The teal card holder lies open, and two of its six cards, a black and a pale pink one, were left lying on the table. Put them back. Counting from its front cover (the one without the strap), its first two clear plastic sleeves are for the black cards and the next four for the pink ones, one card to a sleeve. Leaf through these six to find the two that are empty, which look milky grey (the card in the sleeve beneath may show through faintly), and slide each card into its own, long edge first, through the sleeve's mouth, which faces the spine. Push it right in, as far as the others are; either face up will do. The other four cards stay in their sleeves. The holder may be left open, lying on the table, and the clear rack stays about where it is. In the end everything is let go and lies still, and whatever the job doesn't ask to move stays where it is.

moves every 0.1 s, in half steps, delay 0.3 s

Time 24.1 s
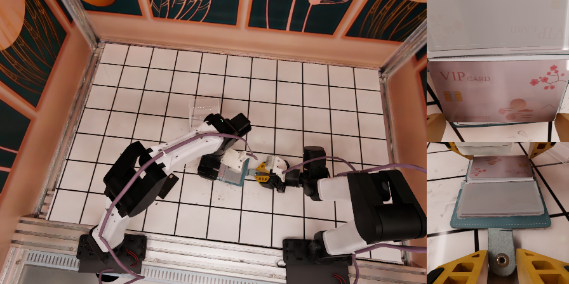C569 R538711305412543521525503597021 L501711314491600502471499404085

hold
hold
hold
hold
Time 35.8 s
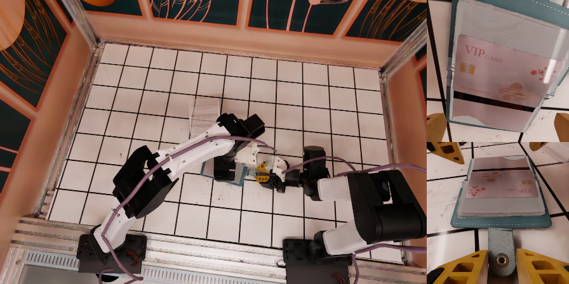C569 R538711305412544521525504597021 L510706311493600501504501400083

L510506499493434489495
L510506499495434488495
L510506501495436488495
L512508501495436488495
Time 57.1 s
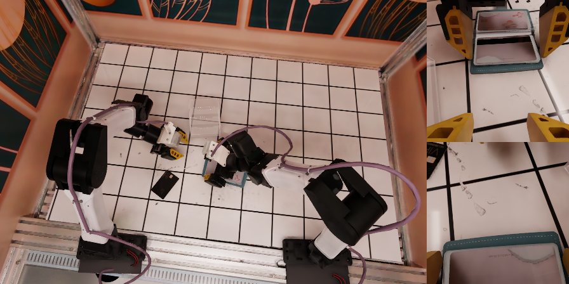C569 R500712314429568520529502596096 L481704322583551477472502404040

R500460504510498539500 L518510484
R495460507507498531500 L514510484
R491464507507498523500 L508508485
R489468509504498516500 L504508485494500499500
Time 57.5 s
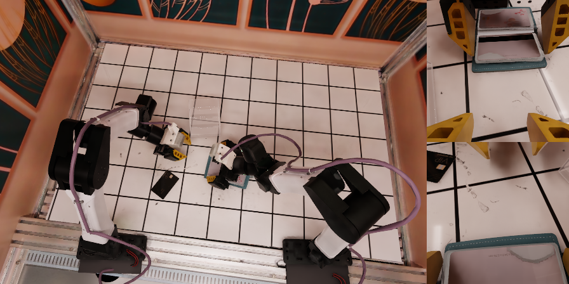C569 R502711313422558522530503595096 L483705321582552477472502404040

R491472507505496514500 L504508483494500499500
R493474507503496512500 L504508483494500499500
R492476505503496510500 L504508483494500499500
R494480505503496508500 L503504486
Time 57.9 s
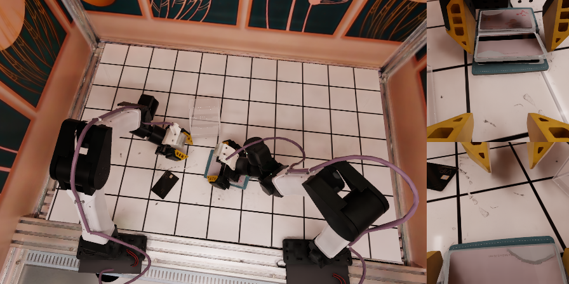C569 R502709313418552524530504595096 L484706321582552477472502404040

R494484503503498506500 L503500492
R496488504 L502498498
R496490504 L502498500
R498492504 L502496500
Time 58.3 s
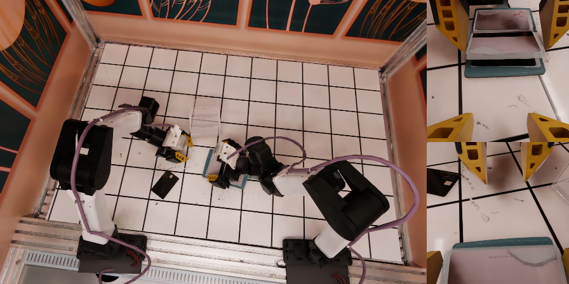C569 R502708314416550523529504596096 L485707320582552476472500404040

R498494504
R498494504
R498494504
R498494504
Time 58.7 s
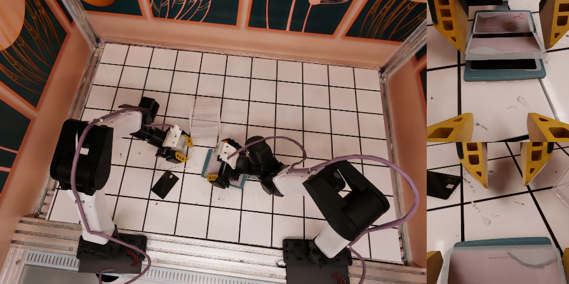C569 R501707314416549523528504596096 L485707319583551476472500404040

R498494504
R498494504
R498496504
R498496504
R498494504
R498496504
R498496504
R498496504
R500496502
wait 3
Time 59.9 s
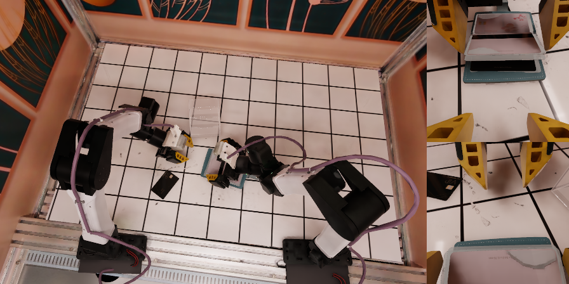C569 R501707314415548523528504596096 L485706319583551476472500404040

R500498500502500500490 L519510490500502500500
L536518482
R500500500500500500494 L550524477500504500500
R500502500500500500494 L552522482
R500502500500500500494 L546512495
R500502500500500500504 L538508502504496498500
L535504504506496497500
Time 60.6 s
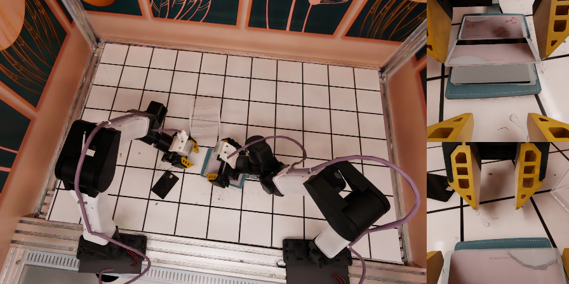C569 R501706314415548523528504596094 L490709315581551472468498405040

L535500504506496497500
L536500502506496497500
L536498502506496497500
L525496507508496497500
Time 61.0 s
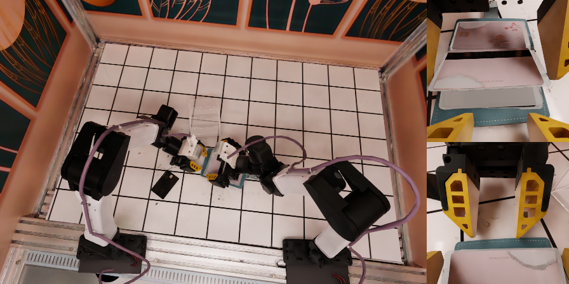C569 R501706314415548523528504596094 L497711313581551471468497405040

L515496508508496499500
R500500500500500500514 L513496507510500499500
R500500498500500500505 L513496505510500499500
L513498505512502501500
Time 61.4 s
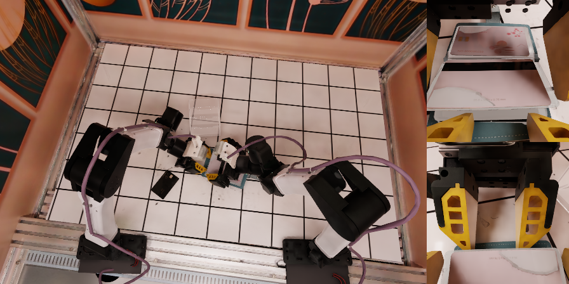C569 R501706314415548523528504596094 L500712312582549471470495405040

R502504498 L507498507510500501500
R502506498 L501498508508498503500
R502506496 L497500506506498503500
R502506496 L497498506
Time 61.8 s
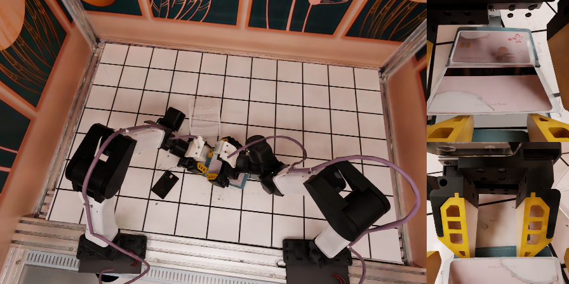C569 R501706315415547524529503596098 L502711312583549472469497405040

R504506498 L497498506
R512492495 L496498504
R517478492 L498498504
R542470481495500488500 L506494499
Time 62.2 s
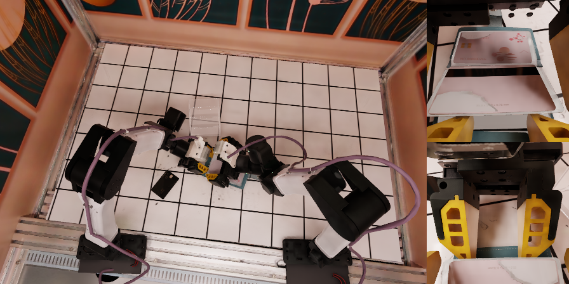C569 R501706315415547524529503596098 L502711312582550473469499405040

R568474473490502477500 L514490497
R579492464485500469500 L517490494
R587512453480498462500 L521488492
R593526446477498456500 L523486492
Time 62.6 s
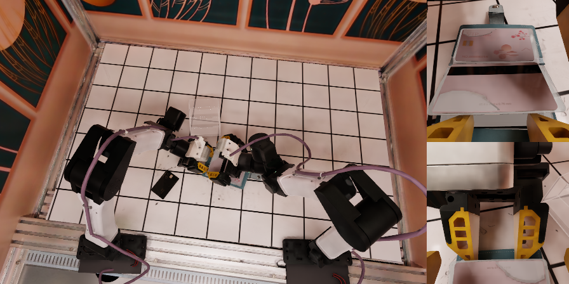C569 R504697315416547527531501595098 L502712312582552474470499405040

R597522447477498456500 L523484493
R597520449482498468460 L531480491
R597526451488498477460 L537476490
R572532456488496485462 L529478493499500494500
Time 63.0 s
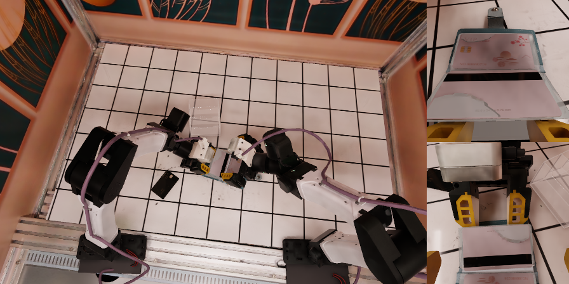C569 R515695312423558526532502595098 L505711311581553474470499405040

R563548445490490497481 L536476494499500494500
R560554441493488509491 L542474496499500494500
R568554439496488519500 L552476493501500494500
R563540445505486524500 L553476492501500492500
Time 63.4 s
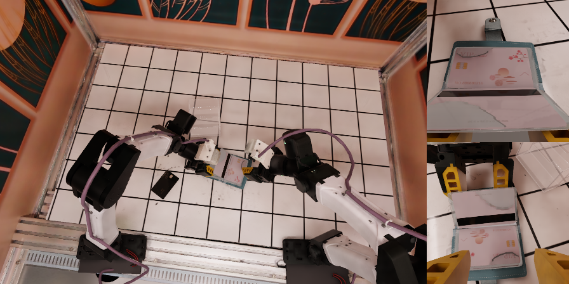C569 R528694310429565528537499593045 L509710309580553473469498405040

R528516463508484521500 L540476502503500492500
R520510466512482523500 L533484505503500492500
R519510466510482523500 L527490507503500492500
R528520461506486521500 L527494507503500492500
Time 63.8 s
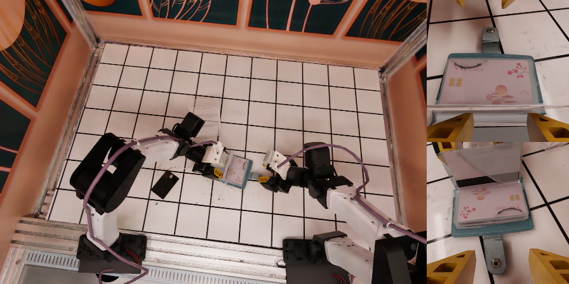C569 R543703304427562529540505592041 L515709306580553472470496405040

R514518460502486518500 L523496506503500492500
R496512460499484514500 L524500503503502494500
R488508463497486512500 L526506499501502494500
R488510465493490511500 L522508498
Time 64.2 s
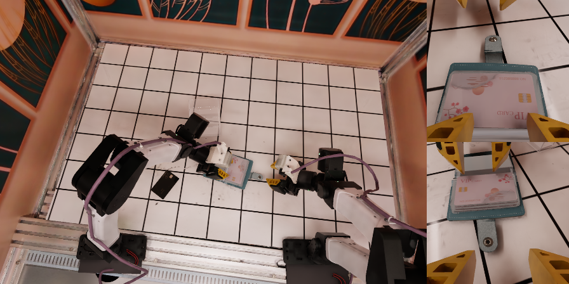C569 R548704303422554531538501593041 L518708307581553474470498405040

R490512467491492509500 L522510498
R491512469489492507500 L522512498
R491510471489494507500 L518514498
R493510473489496507500 L518514498
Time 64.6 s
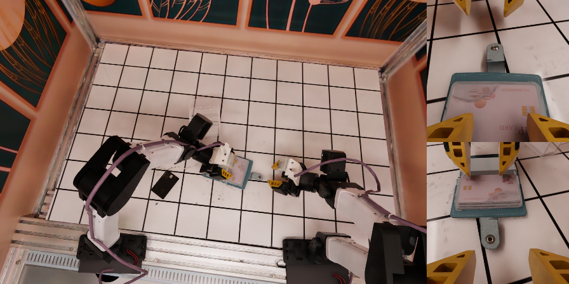C569 R548704302420552530534498594041 L520708306581552474470500405040

R494508479490498505500 L520516498
R497504486494498503500 L518516498
R499502494 L516520500
L512522503
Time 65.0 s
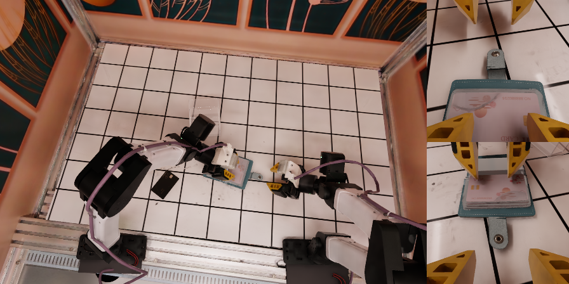C569 R547705300418551527532502595041 L522707306582552475471500404040

L510522503
L510518503
L510514503
L508514501
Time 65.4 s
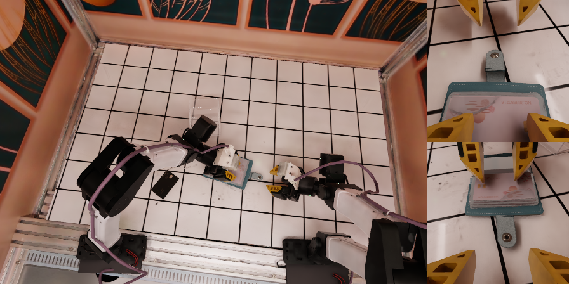C569 R547705299417550525531503595041 L523708305582552475471499404040

L508516501
L508516501
L508510501
L506504501
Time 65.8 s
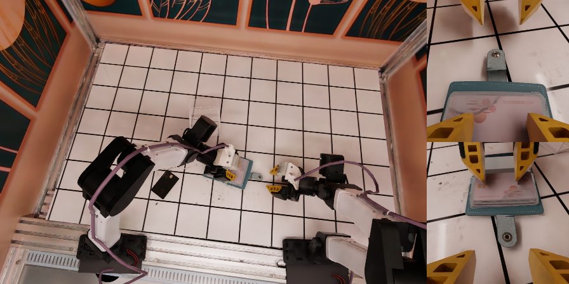C569 R547705298417550525531503595041 L524709306582552475471500404040

L504504500
L502504500
L500504500
L500504498
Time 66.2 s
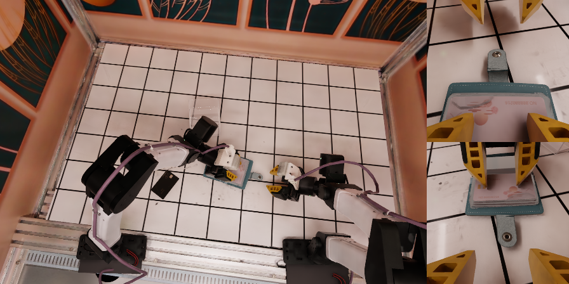C569 R547705298417550525531503595041 L525710306582550474470500405040

L498504498
L498504498
L498504498
L498504498
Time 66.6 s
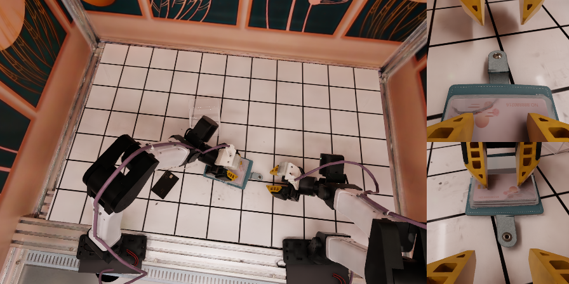C569 R547705299417550525531503595041 L525710306582550474469500405040

L498504498
L498504498
L498504498
L498504498
L498504498
L498504498
L498504498
L498504498
L498504498
L506486497
L512466497
L492456505
L469444515
L438442525
L419440533503500494500
L411438538507502489500
R473494509497500490540 L416440527507506487500
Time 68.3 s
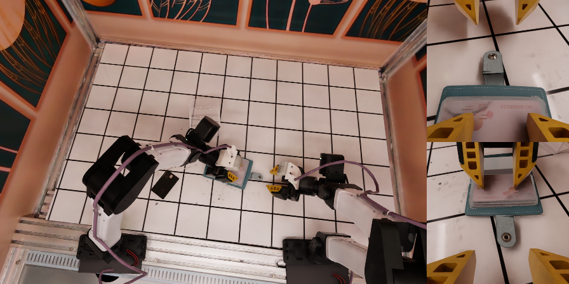C569 R547705299417550526531503595041 L523710305580553472469496405040

R446488518492500481540 L423442518504510485500
R432484525491500475538 L435440515506510483500
R432478539493508473519 L440440518506508481500
R437480547493514469510 L438444521506508481500
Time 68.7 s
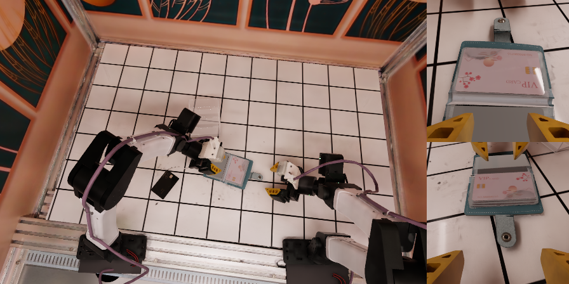C569 R543705298419554521528505596080 L508710311579556474472495404040

R440486543493516469500 L444446518506508481500
R442494538488516467500 L440450520504506481500
R443504530484516463500 L437460517500506484500
R446506526484516465500 L439468514498504484500
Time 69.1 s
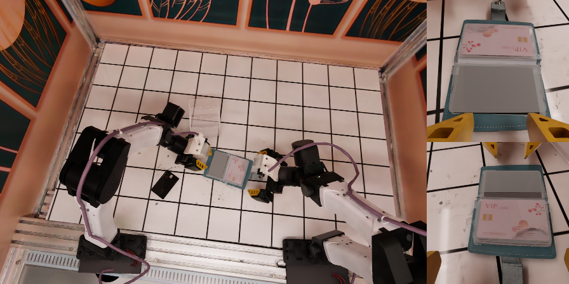C569 R529700303426564518524501597099 L497708315579556474471498404040

R444514526486514467500 L439470512497504486500
R446528524487514469500 L439470511497504486500
R444534522489514471500 L441468512497502486500
R467526514492512479500 L460468506497500486500
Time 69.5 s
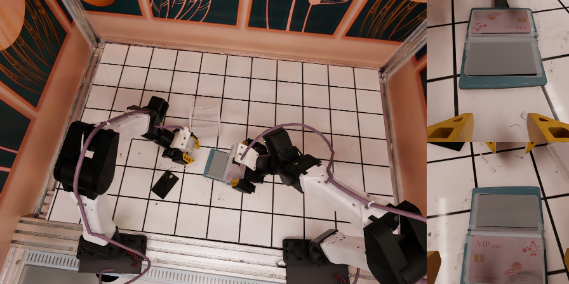C569 R519698308435574516526502597099 L488707319579555474469499405040

R473522513496512482500 L480466498497500486500
R475522515496510484500 L495466494497500488500
R467524514496508484500 L500466498497500488500
R471522509497506486500 L500468502497498488500
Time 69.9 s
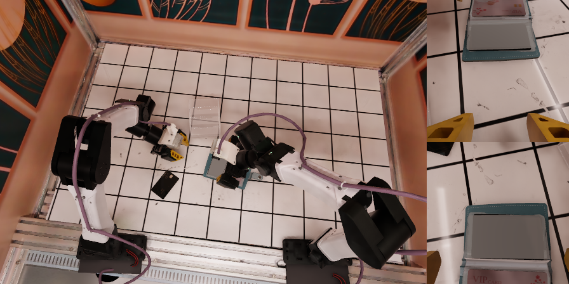C569 R510702311445582513528504596099 L480708321580554473468500405040

R479516508499506488500 L500468502497498490500
R483514506499506490500 L500472502497496490500
R488512503499506492500 L500478502497496492500
R490516501499506494500 L500484504499496494500
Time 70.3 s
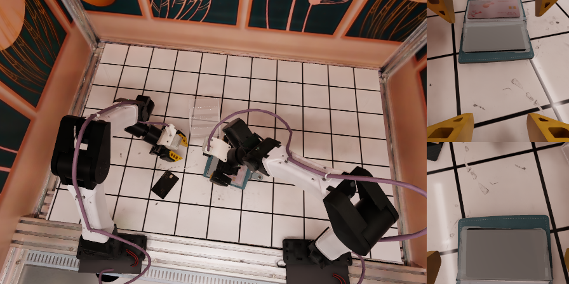C569 R505705313450586512529504596099 L480707320580553472466500406040

R492518501500506496500 L500488504
R490520503500506496500 L500492504
R486518505 L500494502
R486512505 L500494502
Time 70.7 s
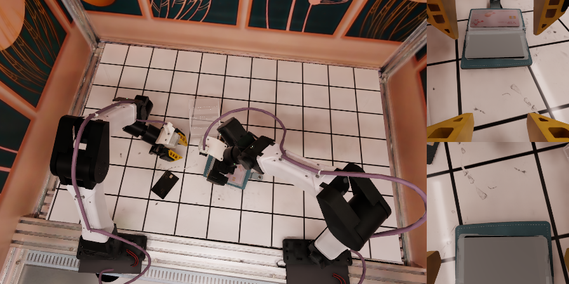C569 R504706314452587511530504595099 L480705320582550472468499405040

R487504507506504499500 L500496502
R487500507506504501500 L500496502
R487500509506504501500 L500496502
R487500509506504501500 L500496502
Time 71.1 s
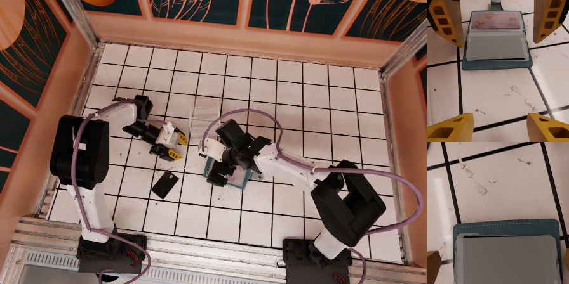C569 R504709313454588510531506595099 L480704320582549472468499405040

R487500509506502501500
R489500507
R493500507
R496498504
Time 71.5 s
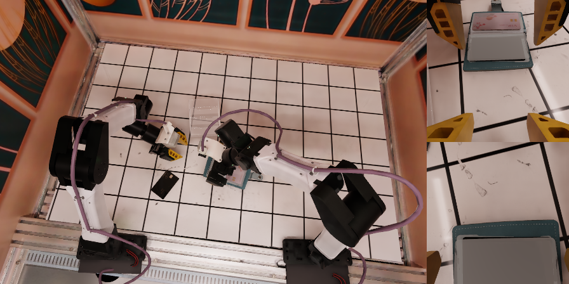C569 R503709313454588511531505595099 L480703320582549472468500405040

R498498504
hold
hold
hold
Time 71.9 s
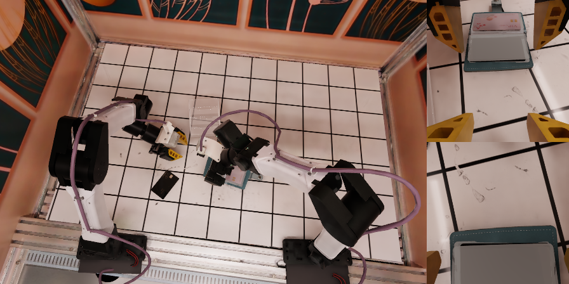C569 R502709314453588513532503595099 L480703320582549472468500405040

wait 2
R504506498
R506510497
R508514497
R510518495
R511520493
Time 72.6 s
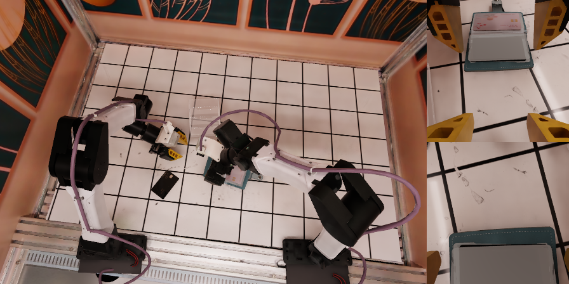C569 R502709314453587513532503595099 L480703321582549473468500405040

R513522491
R515524490
R517526488
R517526486
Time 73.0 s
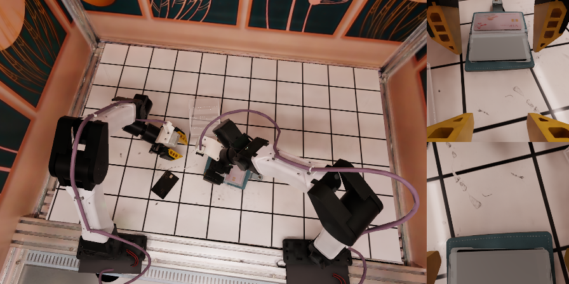C569 R501709315452587514532502595099 L480703321583550473468501405040

R517522486
R517520488
R517520488
R517520488
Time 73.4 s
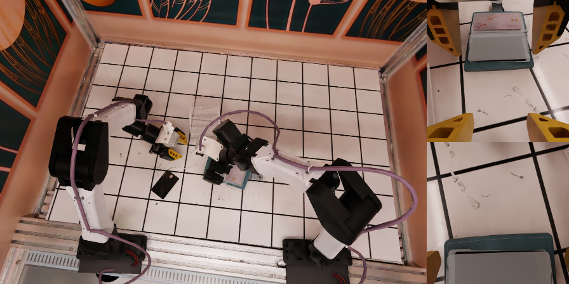C569 R501710315452587514532502595099 L480703321583549473468500405040

R513516489
R507510493
R504502496
R502500498
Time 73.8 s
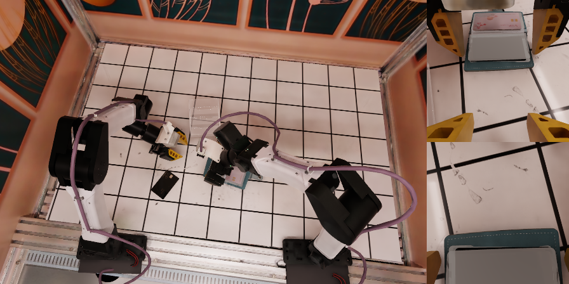C569 R502711314453587513532503595099 L480703321583549473468500405040

hold
hold
R500500498500500500495
R500500498500500500495
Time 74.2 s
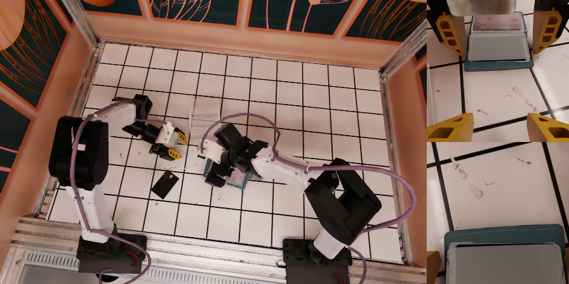C569 R503712314453588513532503595099 L480703321582550473468500405040

R500500498500500500495
R502500498498500500495
R502500500498500500495
R500500498500500500495
R500500498500500500508
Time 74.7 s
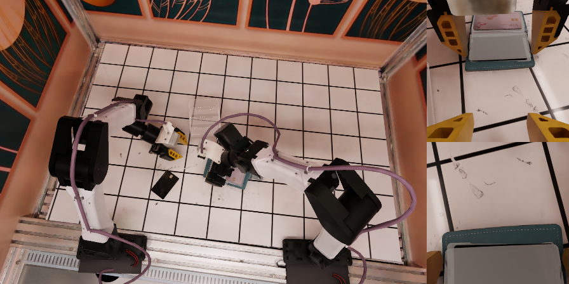C569 R503712314453587513531503595095 L480704320582550473468500405040

hold
hold
hold
R500496498 L504504500
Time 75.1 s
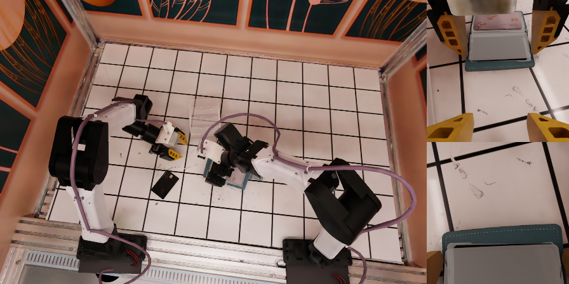C569 R503712314453587513531503595095 L480704320582550473468500405040

R500494498 L508506499
R500490500503500510500 L512510497
R500488500506500519500 L514512499
R498484498509500527500 L516512498
R498480498509500531500 L520510500
R496478500510500533500 L520510500
